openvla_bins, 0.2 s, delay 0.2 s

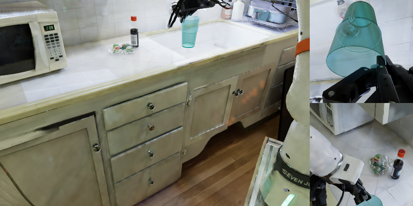R 130 -395 1103, -10 44 89, -96 19 -20, 6. Camera 484, 0 -83 -56

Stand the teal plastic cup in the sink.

128 128 128 128 128 128 0
